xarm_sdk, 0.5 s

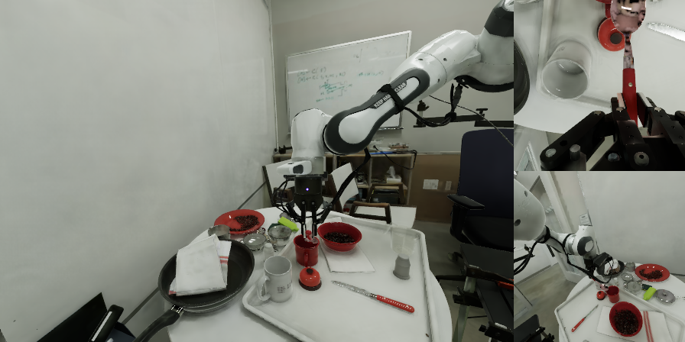R 580 60 199, -9 23 -97, -95 -30 2, 15. Camera 396 562 527, 55 -80 -25, -83 -55 -7
arm.set_servo_cartesian([580.0, 60.0, 199.2, 178.7, 14.2, -72.9])
arm.set_gripper_position(154)

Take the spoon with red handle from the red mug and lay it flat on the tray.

arm.set_servo_cartesian([524.9, 86.1, 163.2, 179.9, 3.3, -56.9])
arm.set_gripper_position(2)
